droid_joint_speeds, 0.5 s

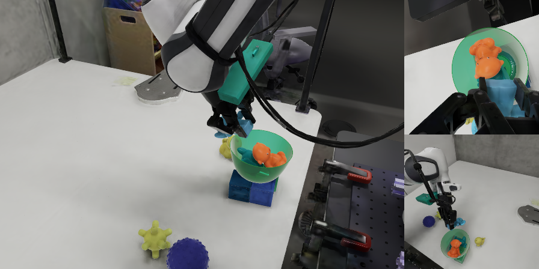R joints 64 32 -64 -134 10 123 8, 401 -80 218, -40 -32 -86, 20 88 -43, 38. Camera 259 519 640, 31 -75 -59, -93 -38 0

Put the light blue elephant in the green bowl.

[-0.15, 0.08, 0.15, -0.06, -0.04, 0.06, -0.17, 1.00]
